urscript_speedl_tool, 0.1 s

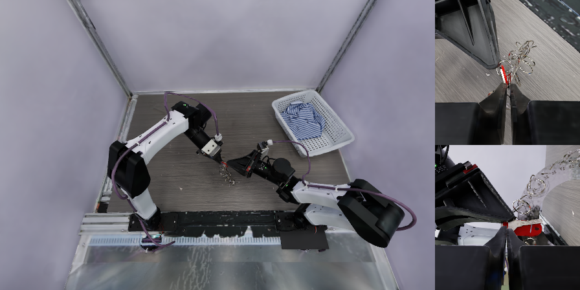R 34 674 305, -85 2 52, 1 100 -1, 2. L -9 667 311, 67 55 -51, -68 16 -72, 6. Camera 856, -2 87 49, 100 3 0

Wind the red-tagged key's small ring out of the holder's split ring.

speedl(in_tool([0.011, -0.011, 0.004, 0.01, -0.45, -0.01]), a=5) # right
rq_move(255) # right
speedl(in_tool([-0.002, 0.001, -0.005, -0.02, 0.01, 0.01]), a=5) # left
rq_move(255) # left
